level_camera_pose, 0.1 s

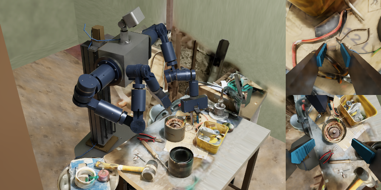R 127 1073 1437, 37 90 21, 48 0 -88, 81. L 323 1275 1569, 9 96 -26, -94 -1 -34, 31. Base. Head 5 58. Camera 1295, 0 56 83, 100 0 0
R532768609537590521548500412081 L581819642509596474406499466031 B500500500 E500500

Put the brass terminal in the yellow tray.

R532768609537590521548500412080 L581819642509596474406499466000
